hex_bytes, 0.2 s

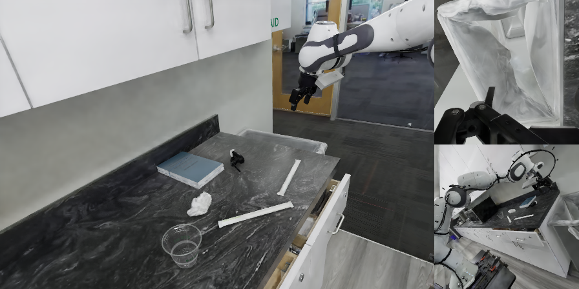R 314 399 1072, -15 96 25, -78 4 -63, 87. Camera 562, -5 45 89, 99 11 0

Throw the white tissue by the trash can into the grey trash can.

8008008007FA7EF802000
